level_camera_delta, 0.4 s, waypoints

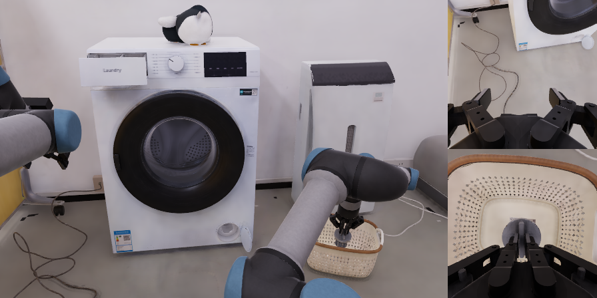R 471 823 1155, 7 96 26, 99 -2 -17, 8. L -439 369 790, 1 86 50, 100 0 -3, 85. Camera 991, 0 38 92, 100 0 0

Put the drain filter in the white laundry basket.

R500572503500500500492 L500500500
